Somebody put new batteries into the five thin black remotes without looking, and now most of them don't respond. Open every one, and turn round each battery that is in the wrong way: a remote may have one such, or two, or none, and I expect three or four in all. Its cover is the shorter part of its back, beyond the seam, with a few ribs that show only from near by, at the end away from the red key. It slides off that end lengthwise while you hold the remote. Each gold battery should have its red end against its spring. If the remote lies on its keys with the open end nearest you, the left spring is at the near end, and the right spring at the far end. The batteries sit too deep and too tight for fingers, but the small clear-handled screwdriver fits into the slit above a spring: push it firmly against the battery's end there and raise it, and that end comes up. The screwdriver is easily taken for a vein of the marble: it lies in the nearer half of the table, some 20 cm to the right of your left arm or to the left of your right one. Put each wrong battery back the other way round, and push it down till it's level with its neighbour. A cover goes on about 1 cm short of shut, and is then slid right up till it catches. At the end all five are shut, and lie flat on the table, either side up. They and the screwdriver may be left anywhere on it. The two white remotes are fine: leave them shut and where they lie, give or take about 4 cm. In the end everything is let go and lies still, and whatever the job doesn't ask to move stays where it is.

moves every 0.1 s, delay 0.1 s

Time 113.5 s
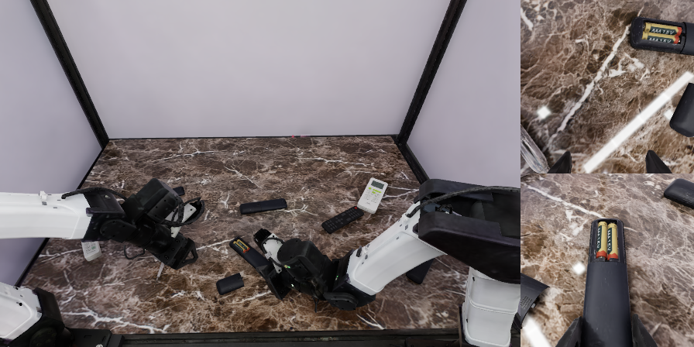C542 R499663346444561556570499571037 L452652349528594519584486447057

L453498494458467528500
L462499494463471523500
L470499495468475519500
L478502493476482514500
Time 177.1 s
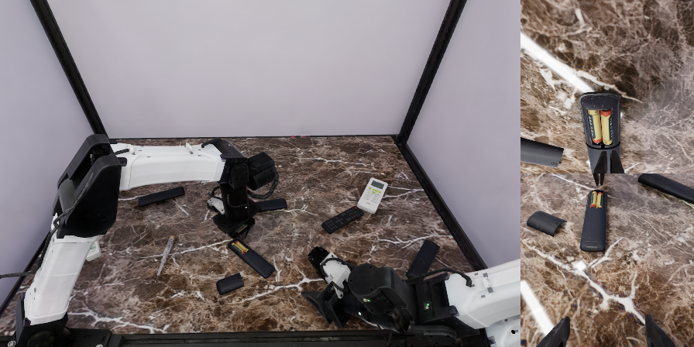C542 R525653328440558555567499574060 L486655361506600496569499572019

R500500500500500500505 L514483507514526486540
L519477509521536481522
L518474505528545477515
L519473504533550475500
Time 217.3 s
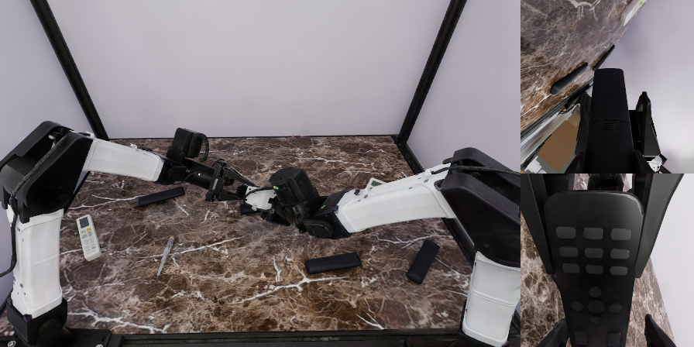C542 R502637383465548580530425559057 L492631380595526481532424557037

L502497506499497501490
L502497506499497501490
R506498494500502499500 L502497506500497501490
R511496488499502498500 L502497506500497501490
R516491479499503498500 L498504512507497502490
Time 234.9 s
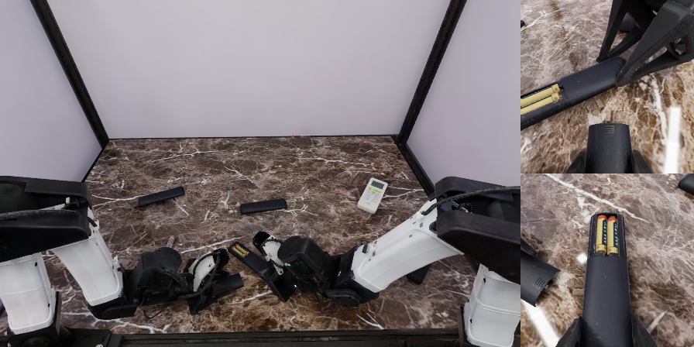C542 R499663343443565551566499575037 L481662334581548533538499408036

R502502508503506503490
R503501507503505502490
R503501507503505502490
R504500507503505502490
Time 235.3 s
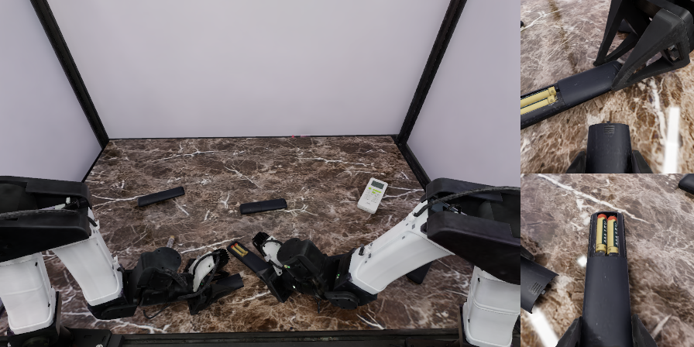C542 R499663343443564551567500575037 L481662334581548533538499407036

R504500507503505501490
R504500507503505501490
R503499506502504501490
R502499505502503500490
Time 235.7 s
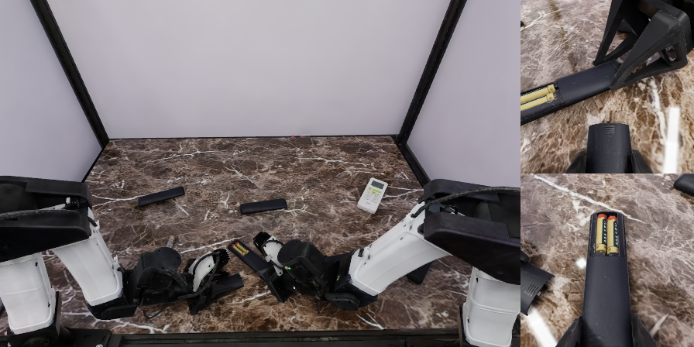C542 R500664344444563554569500573037 L481662334581548533538499407036

R501500503
R501500502
hold
hold
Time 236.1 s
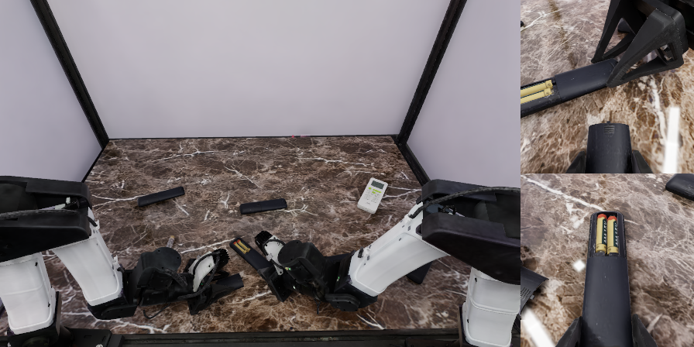C542 R500664345445562555570499571037 L481662334581548533538499407036

hold
hold
L499500500500500500522
L499500500500500500522
L496504498499500503516
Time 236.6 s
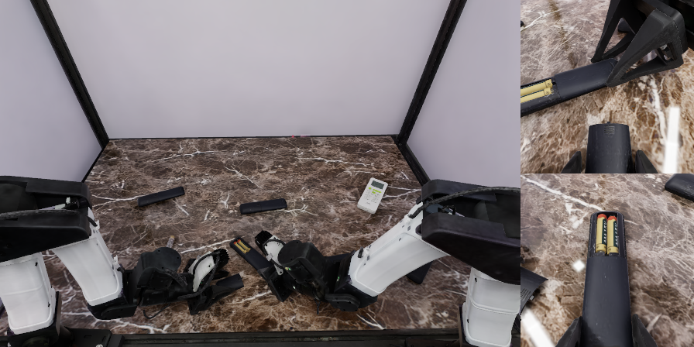C542 R500664345445562555570499571037 L480662334581548533538499407057

L493507496498501506500
L488503495496501509500
L483498494494501511500
L473495498490498514500
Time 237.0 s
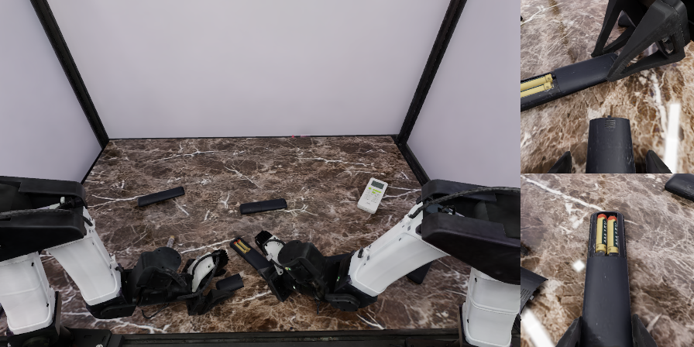C542 R500664345445562555570499571037 L479662334579552532538500407057

L466495501487495516500
L460500503483491520500
L459503502480489522500
L460503502476485523500
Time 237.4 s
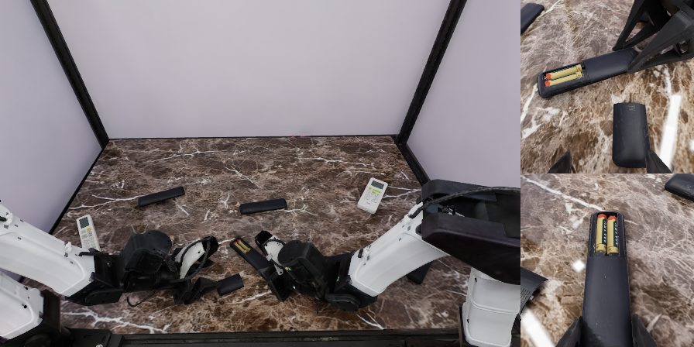C542 R500664345445562555570499571037 L470656338571562534545497411057

L457503501473482525500
L455502502470479526500
L454499503468476526500
L453497502467474526500
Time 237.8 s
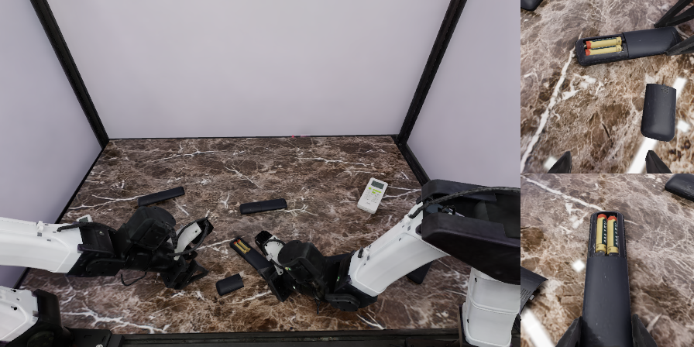C542 R500664345445562555570499571037 L461653343551581530563490423057

L453498499466473526500
L452502495463471527500
L451501492462469528500
L453499494462467527500
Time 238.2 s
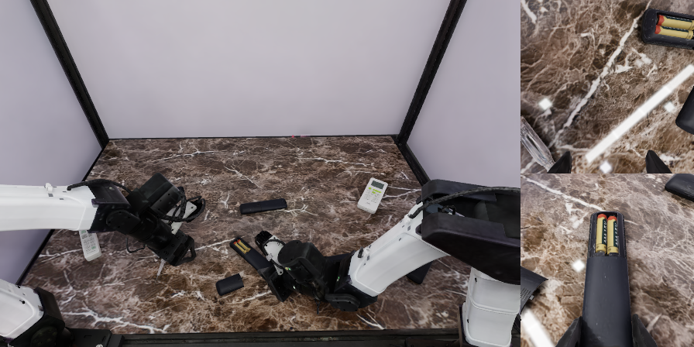C542 R500664345445562555570498571037 L451652350525596515584487447057

L456496496462467526500
L462498499466470523500
L469499500470473520500
L477501496478480514500
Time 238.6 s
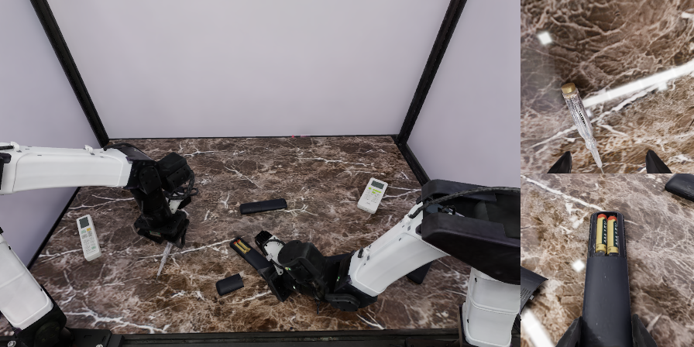C542 R500664345445562555570498571037 L442654357504600491597494477057

L484502495483486510500
L489498490489491507500
L494495490492495505500
L496492489494496503500
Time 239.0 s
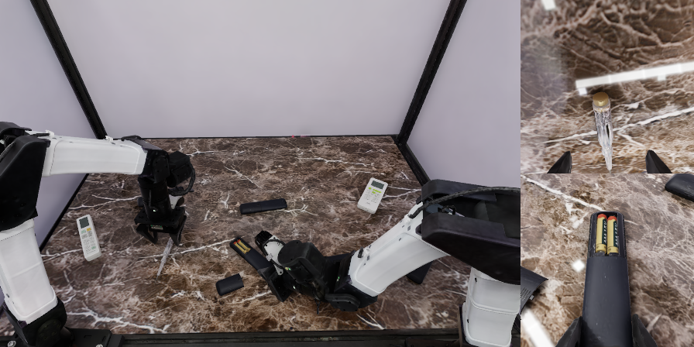C542 R500664345445562555570498571037 L439657358499598482599498487057

L496491490495497503500
L497491490495497503500
L496491491495498503500
L497493491495498503500
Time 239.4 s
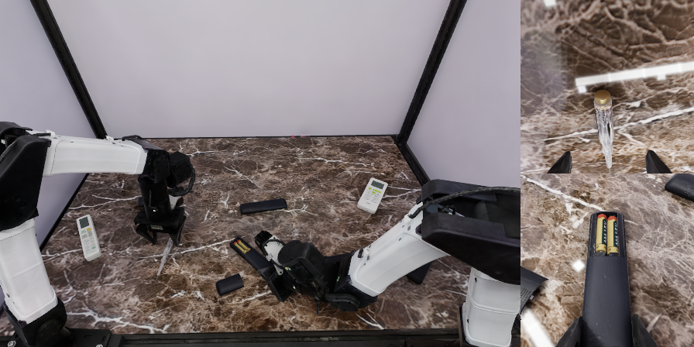C542 R500664345445562555570498571037 L439656357499598481599499489057

L497495492496499502500
L497498493497499502500
L498499495
L499500498
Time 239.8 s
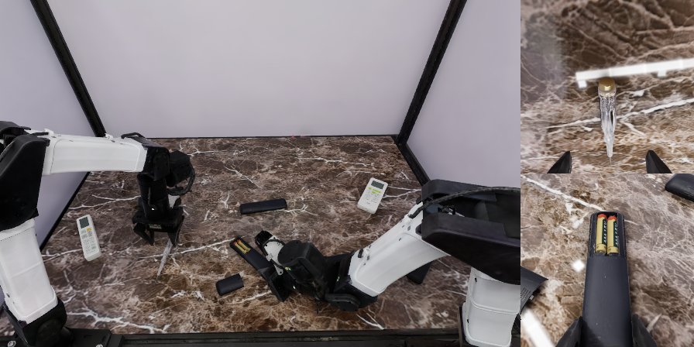C542 R500664345445562555570498571037 L438655356497597477600501491057

hold
hold
hold
L503506503502500499476
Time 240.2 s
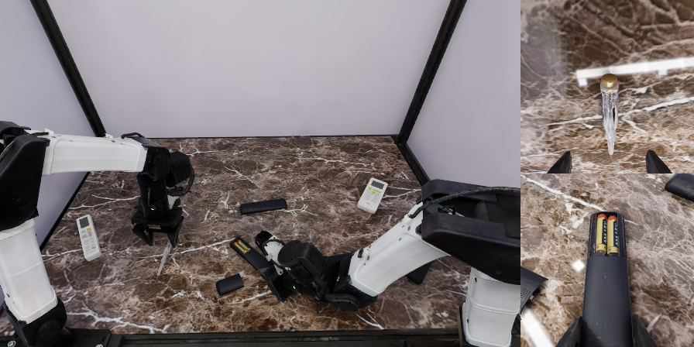C542 R500664345445562555570498571037 L437655355497597477600501491057

L504513506503500498476
L503520505502500498485
L501527502
L498528497499500500500
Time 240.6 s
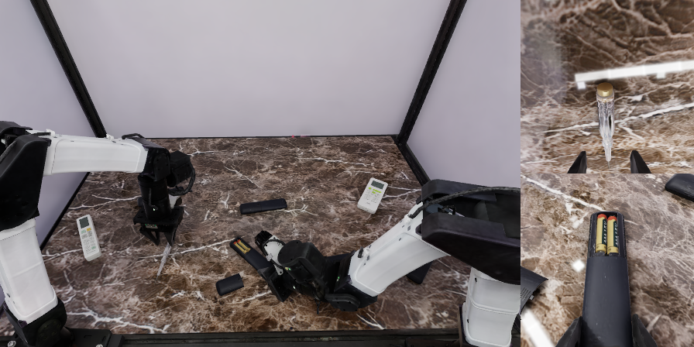C542 R500664345445562555570498571037 L438657356498598478600500491034

L497524495498500501500
L499516497
L499511498
L499508498
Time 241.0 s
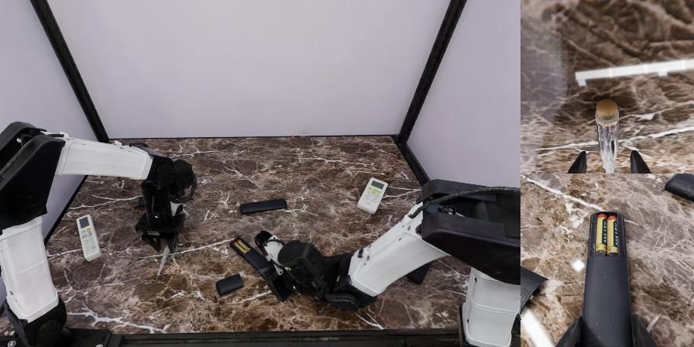C542 R500664345445562555570498571037 L438662356497597477600501491034

L499507498
L499507498
L499507498
L499506498
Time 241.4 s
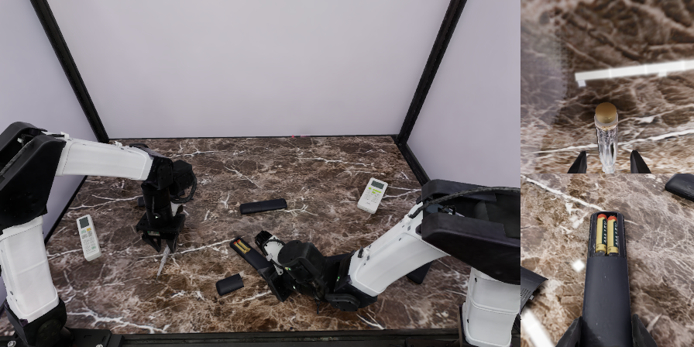C542 R500664345445562555570498571037 L438663356497597477600501491034

L499504498
hold
hold
hold
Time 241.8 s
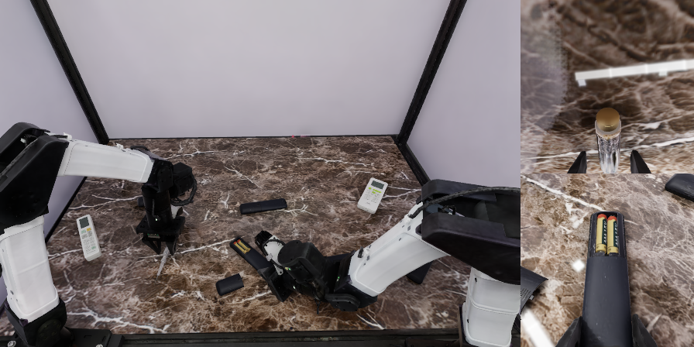C542 R500664345445562555570498571037 L438664355497597477600501491034

hold
L499499500500501500466
L498499500500502500466
L498499500500502500483
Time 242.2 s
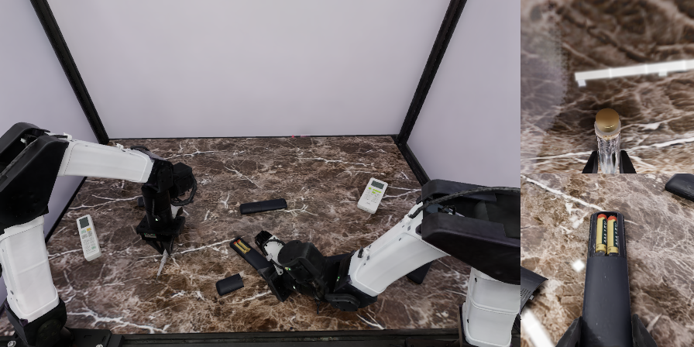C542 R500664345445562555570498571037 L438664355497597477600501491012

L498499500500502500488
L498499500500502500488
L498499500500502500488
L498499500
L498499500
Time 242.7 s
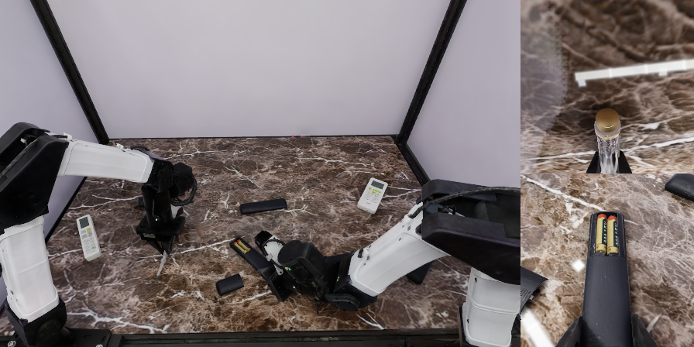C542 R500664345445562555570498571037 L438664355497597477600500490012

L498500500
L498499500
L497491498499500501490
L495482495498500502490
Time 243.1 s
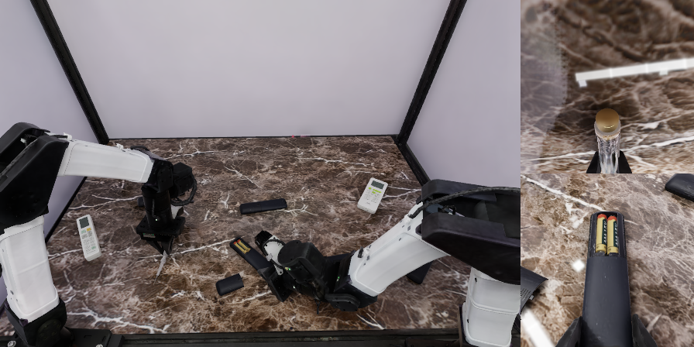C542 R500664345445562555570498571037 L437664355497597477599500489012

L505470505506503499490
L517459518516506495490
L536445531532512488490
L550436537543518483490
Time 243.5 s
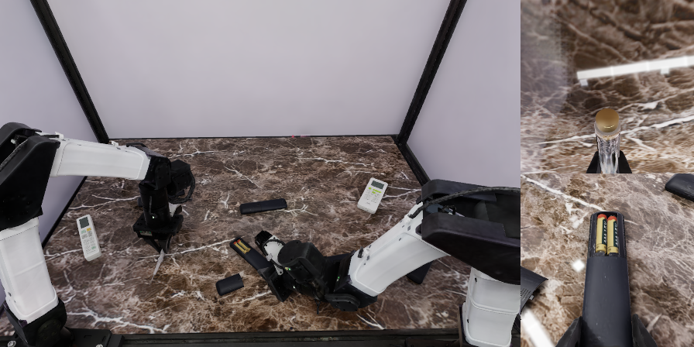C542 R500664345445562555570498571037 L439657356499599483599499486012

L559430533552522478490
L561429529557522474490
L556433520557520472490
L554432517558518469490
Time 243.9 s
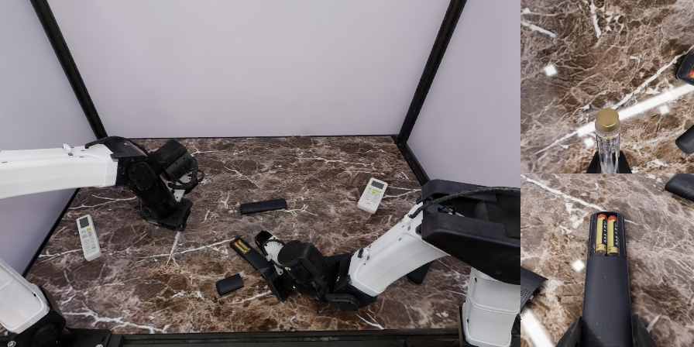C542 R500664345445562555570498571037 L454639358522594527591491459012

L550436515555515467490
L546438513552513465490
L541442513547509465490
L538444513543507465490
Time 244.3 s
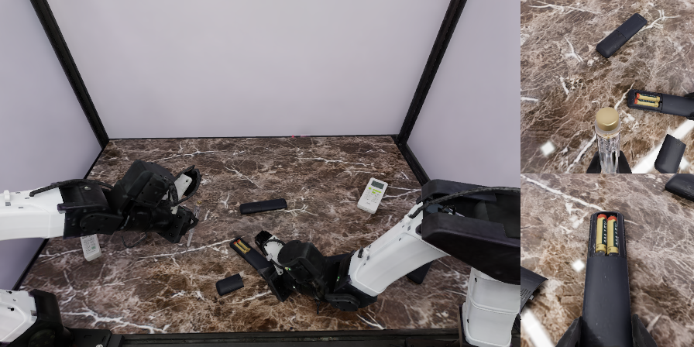C542 R500664345445562555570498571037 L462631356549568555579492439012

L536444513538505466490
L534443513535503465490
L533451514529502469490
L532464513524502473490
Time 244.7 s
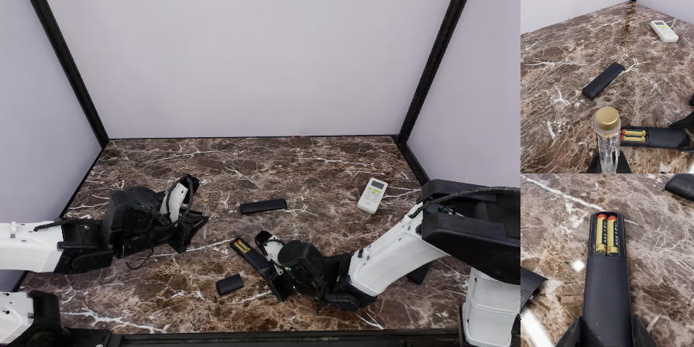C542 R500664345445562555570498571037 L469628358564540565573493432012

L533475514518500479490
L534479515515500482490
L537482513512499484490
L540484512510499485490
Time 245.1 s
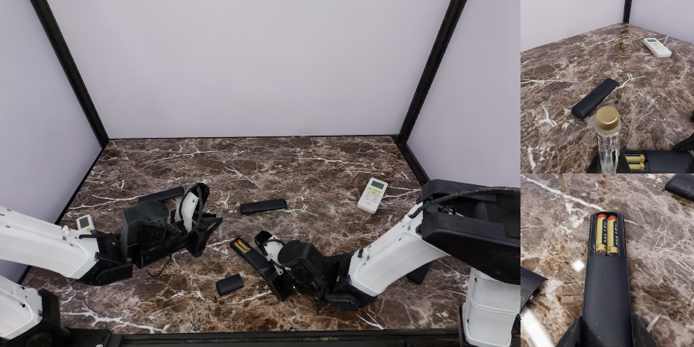C542 R500664345445562555570498571037 L476636360567533567572495431012

L536482508508499486490
L530480504507500487490
L520473504507499487490
L516470504507499487490
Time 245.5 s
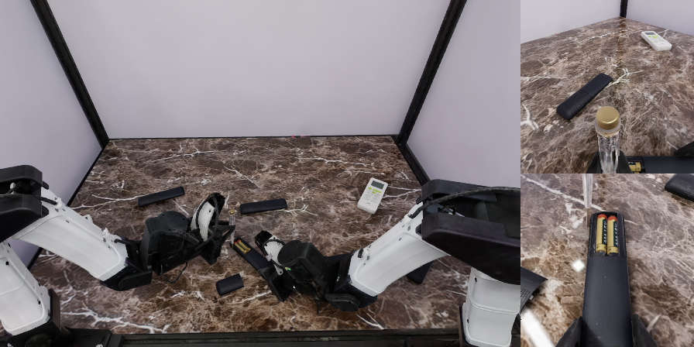C542 R500664345445562556570498571037 L482642360567533566571496430013

L515468505507499487490
L514467505506499487490
L514468505506499487490
L514468505506500488490
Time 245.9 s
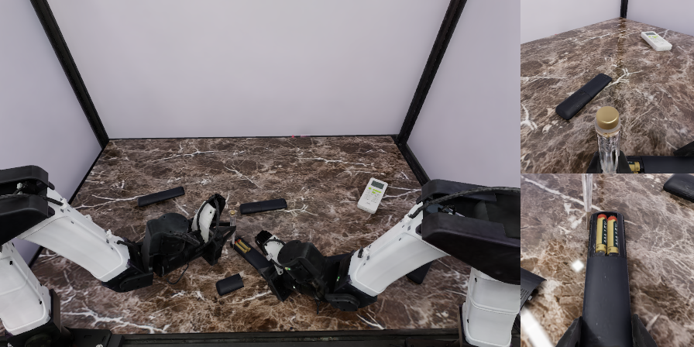C542 R500664345445562556570498571037 L482642360567532567572496430013

L514468505506500488490
L513469505505500488490
R498500498 L511473504505500489490
R498500498 L505481503503500492490
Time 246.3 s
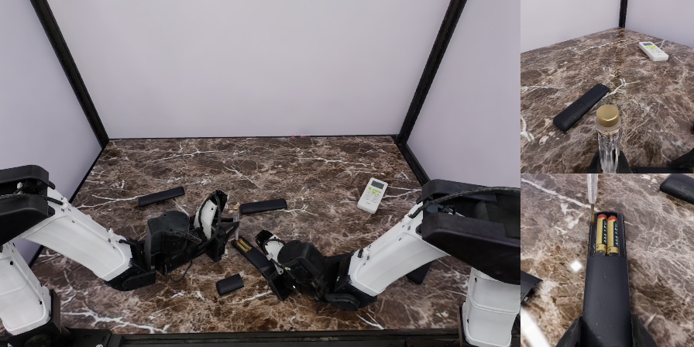C542 R501664346446562557571497570037 L486634362570522568571493430013

R498500498 L498499500
R498500498 L496509498
R498500498 L495511498498500503490
R498500499 L495512498498500504490
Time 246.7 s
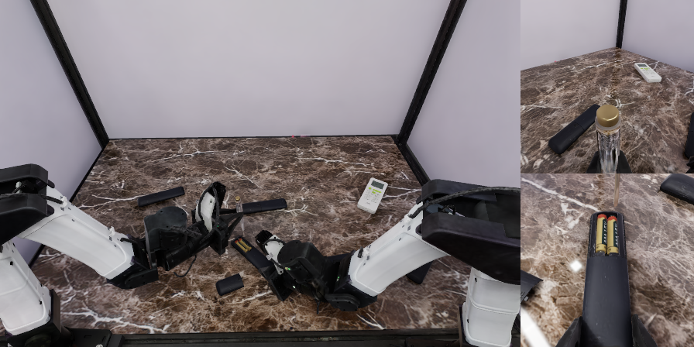C542 R501664346446562557571497570037 L487631362570518569571491430013

R498500498 L495512498498500504490
R498500499 L496511498498500503490
R499500499 L497509499498500503490
L498507499
L499505500
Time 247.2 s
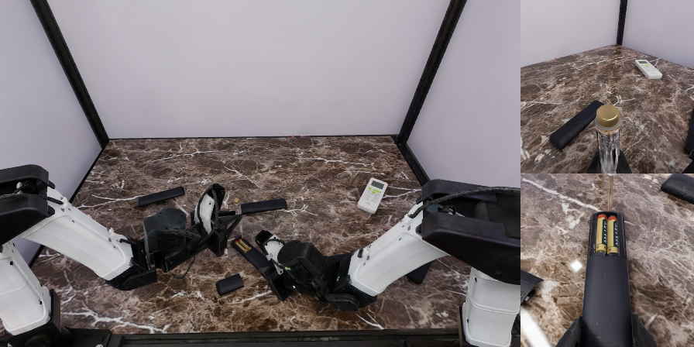C542 R500664345446562557571497571037 L486633362570519569571491430013

L499504500
L499503500
hold
hold
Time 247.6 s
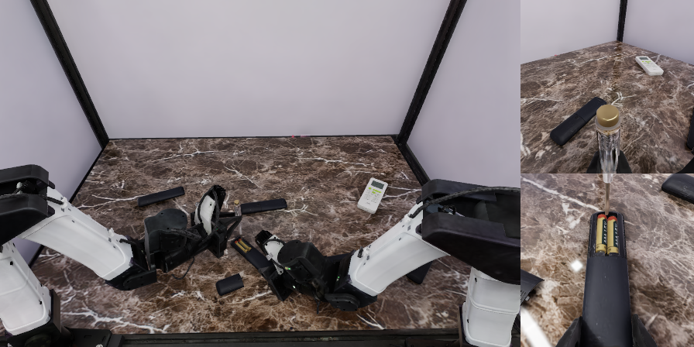C542 R500664345446562556571497571037 L486634361570521568571492430013

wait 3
L502502499
L503504498
L503506498
L504504497
L505501496502500497490
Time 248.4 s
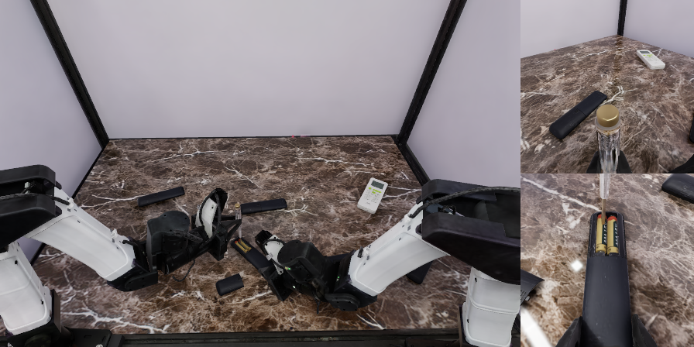C542 R500664345446562556571497571037 L486638361569525568571493430013

L505498497502499496490
L504495498502499496490
L502495499502499497490
L501495499
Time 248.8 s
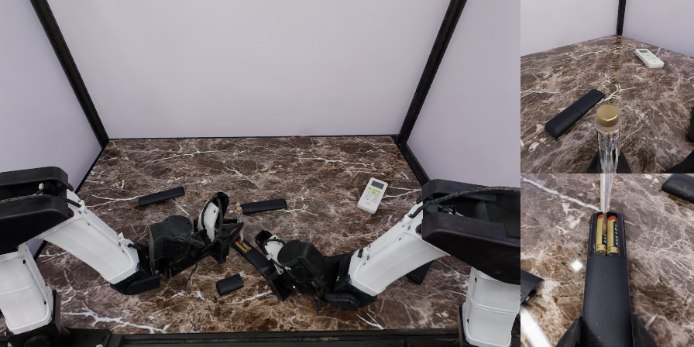C542 R500664345446562556571498571037 L487638360570523568571492430013

L501495500
L501495500
L501495500
L501496500
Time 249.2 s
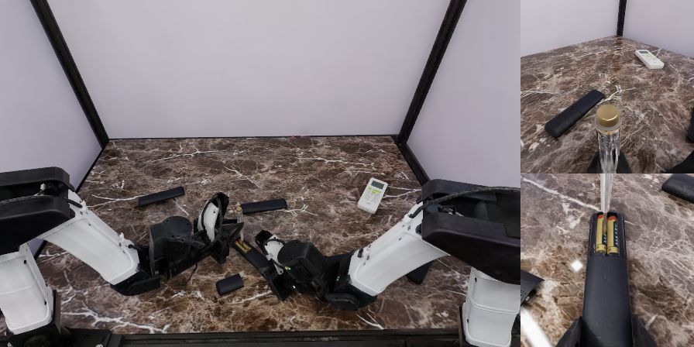C542 R500664345446562556571498571037 L487638360569522568571492430013

L501497500
L501498500
hold
hold
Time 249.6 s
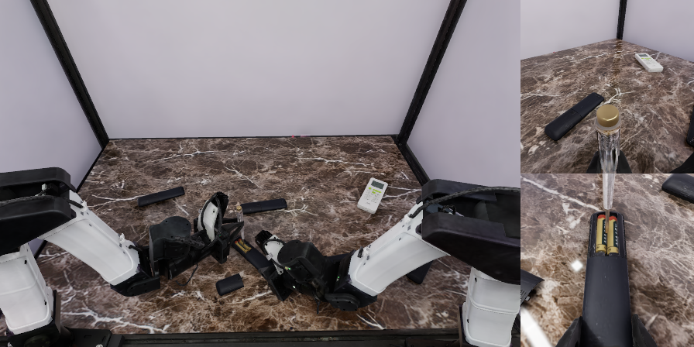C542 R500664345446562556571498571037 L487637360570521569571492430013

hold
L500502500499500502490
L499505500
L499506500498500503490
L498508499498500504490
L498510499497500505490
L498511499497500505490
L498512499497500506490
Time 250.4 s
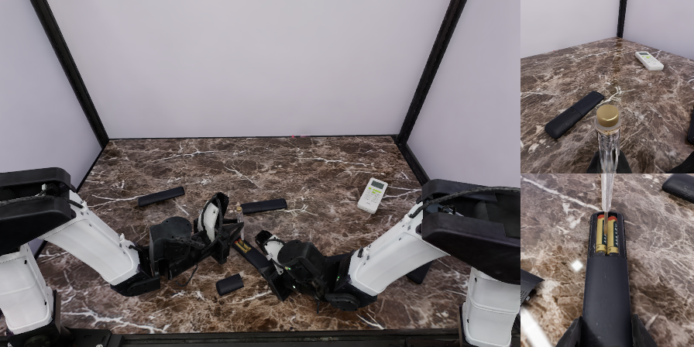C542 R500664345446562556571498571037 L487638360569522569571492430013

L497511499497500506490
L497513498497500506490
L500500500500500500490
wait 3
L500501499
L499502499
L499503498499501501490
L498504498
L499506497499501502490
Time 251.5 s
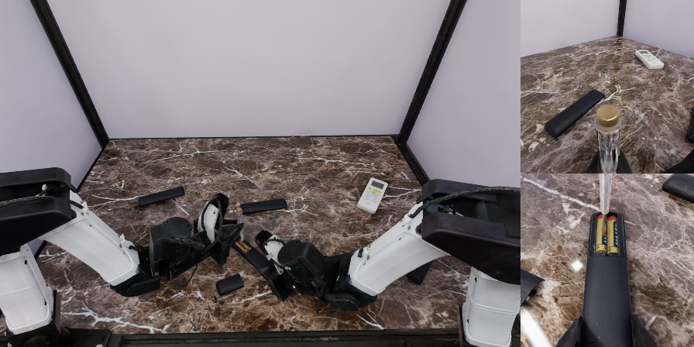C542 R500664345446562556570498571037 L487638360569522569571492430013

L499508496498502503490
L501508494498504503490
L502509493497505503490
L503509492497506503490
L504509490497507503490
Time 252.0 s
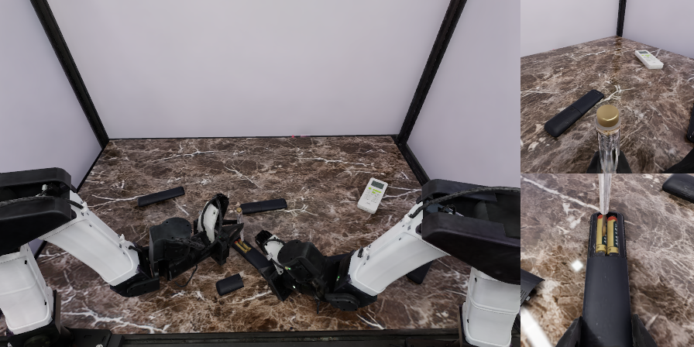C542 R500664345446562556570498571037 L487638359570522568571492430013

L504510490497507503490
L505510489497507503490
L504510490497507503490
L503511491497506503490
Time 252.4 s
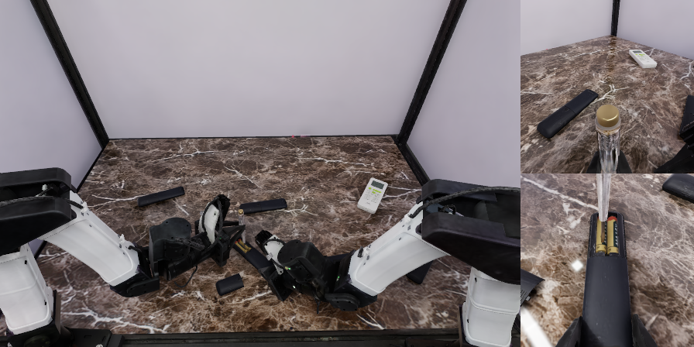C542 R500664345446562556570498571037 L488638358573522565568491427013

L502511492497505504490
L501511493497504504490
L501511494497504504490
L500511494497504504490
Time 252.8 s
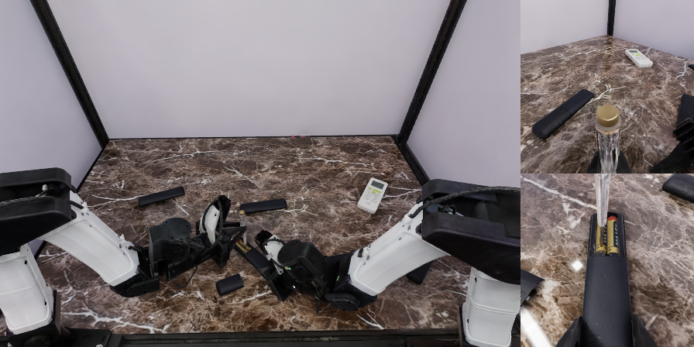C542 R500664345446562556570498571037 L489638357574522564567491426013

L500511495497503504490
L499511496498502504490
L499506499
L499505499
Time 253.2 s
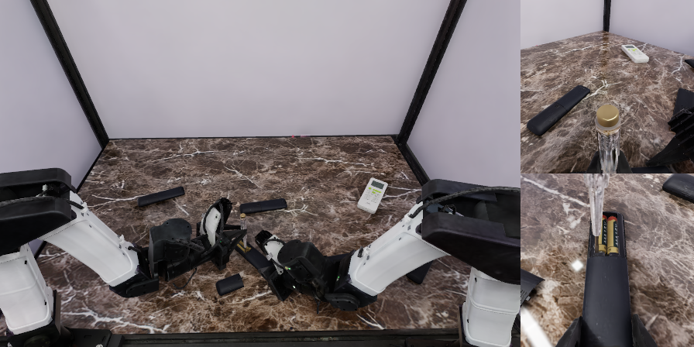C542 R500664345445562556570498571037 L489640356575524561565491424013

L499505499
L499505499
L499505499
L499505499
L499505499
L499504499
L499504499
L499504499
L499504499
L499504499
L499504499
L499504499
L499504499
L499504499
L499504499
L499504499
L499503500
L499505498501500503490
L499506497503499504490
L500508497504499506490
L500510498504498507490
L499513499503498507490
L498515499502498508490
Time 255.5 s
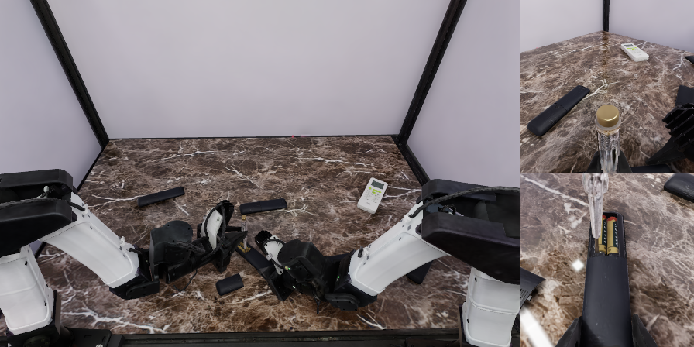C542 R500664345445562555570498572038 L489641355574525562565496424013

L496513500502498507490
L496512501501498506490
L496512501500497506490
L496512502500497505490
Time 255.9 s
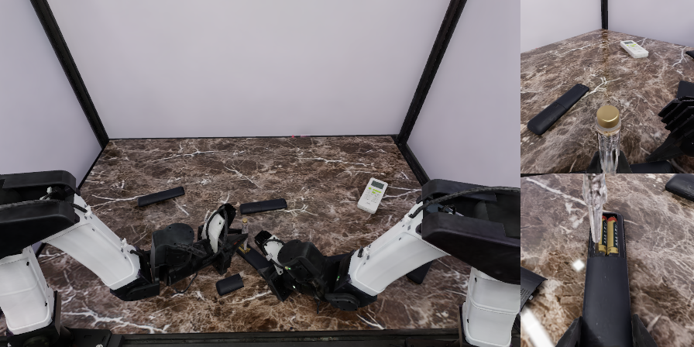C542 R500664345445562555570498572038 L490641355574525562564498424013

L496512502500497505490
L496512502500497505490
L496512502500497505490
L496512502499497505490
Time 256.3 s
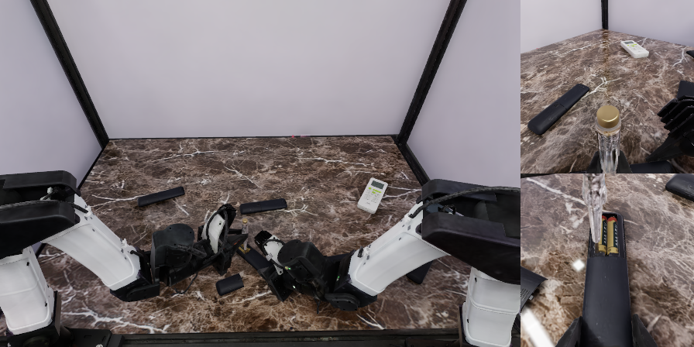C542 R500664345445562555570498572038 L490641354574525562565499424013

L496512502499498505490
R501497501500501501521 L496512502499498505490
R500495500500500501521 L496512502499498505490
R505491495501500502520 L496512502499498505490
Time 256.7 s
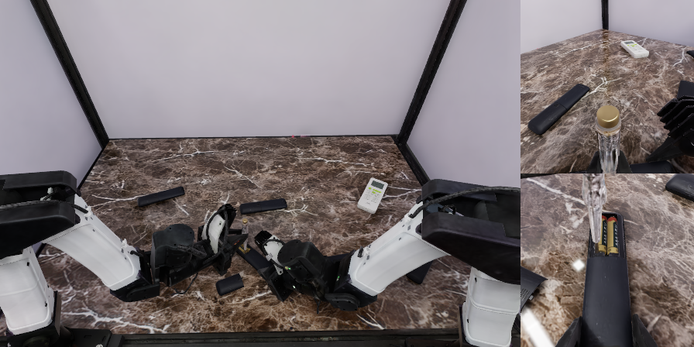C542 R500664345445563555570499572056 L490641354574525562565499424013

R511486490502500503500 L496512502499498505490
R519481485503499504500 L497515498504496510490
R523475483504500505500 L498519494509495515490
R527473484505501506500 L499522491514493519490
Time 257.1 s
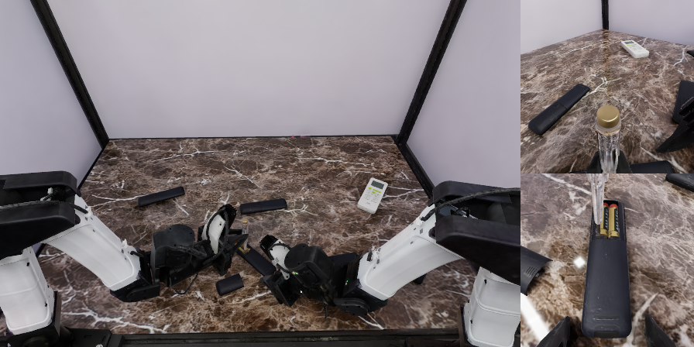C542 R506663340445564553568498573057 L490641354573525564566503424013

R529470485505502507500 L499525490515493522490
R532471485505503507500 L500525490515494523490
R534473486504503507500 L501526491515495524490
R535476485504504506500 L502526491516497525490
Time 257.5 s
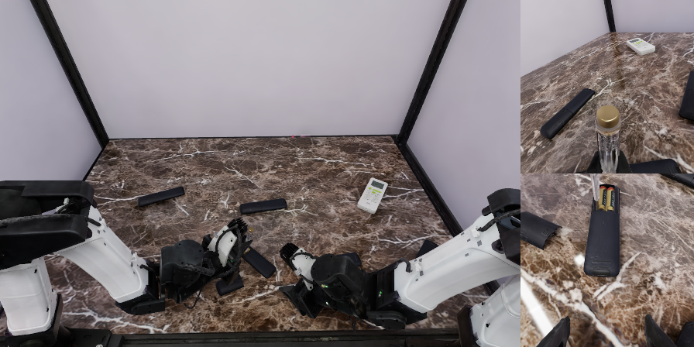C542 R516658333443563553566497575057 L493642350567522571567524430013

R537479485503504505500 L503526491516498526490
R525483492503504505500 L503526492516499526490
R514488500502505504500 L503526493516499526490
R505494505502505503500 L503526493517499525490
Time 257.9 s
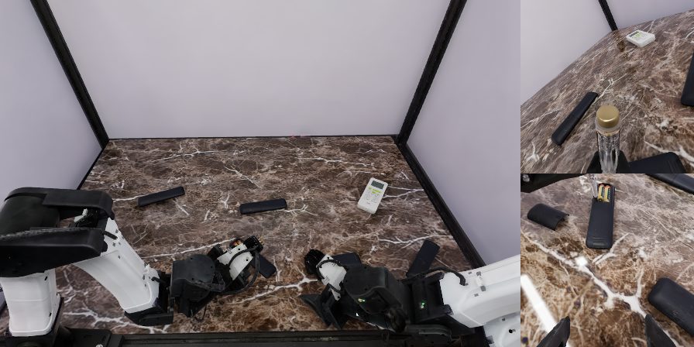C542 R525654328441560553566498575057 L496644347563520575560548436013

R502496505502505502500 L503525494517499524490
R500493505502504504500 L503524495517498522490
R499492505502504504500 L503523496516498521490
R498492505502503504500 L501515499511497514490
